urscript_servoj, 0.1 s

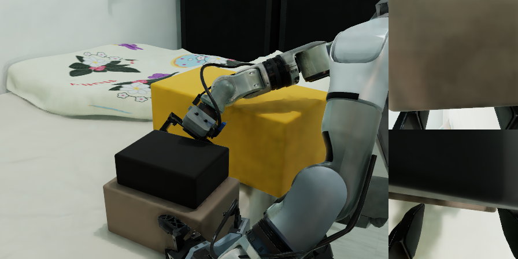R joints -91 0 71 60 6 -1 34, 333 164 542, 23 67 -71, 80 28 53, 78. L joints -15 34 32 57 109 -54 64, 220 299 502, 95 -28 -13, -14 -3 -99, 59. Camera -176 682 941, 60 -69 -42, -76 -65 -2
servoj([-1.5874, 0.0013, 1.2346, 1.0530, 0.1008, -0.0134, 0.5966]) # right
rq_move(1) # right
servoj([-0.2618, 0.6001, 0.5505, 0.9940, 1.8971, -0.9358, 1.1103]) # left
rq_move(64) # left

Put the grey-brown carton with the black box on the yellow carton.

servoj([-1.5983, 0.0565, 1.2201, 1.0902, 0.1029, -0.0466, 0.6012]) # right
rq_move(0) # right
servoj([-0.2432, 0.5554, 0.5595, 0.9003, 1.8659, -0.9522, 1.0425]) # left
rq_move(66) # left
